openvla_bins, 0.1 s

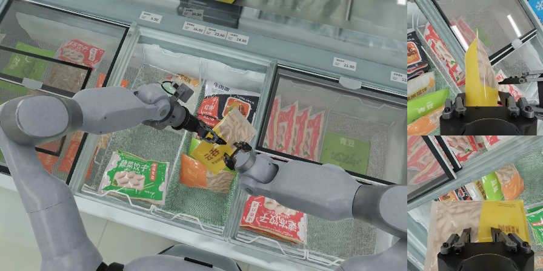R 87 45 1161, -17 -17 97, -69 73 0, 36. L 52 9 1158, 66 34 67, 49 49 -73, 59. Camera 1254, 0 -35 -94

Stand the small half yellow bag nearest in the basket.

128 128 129 128 128 128 160 128 128 127 128 128 128 53
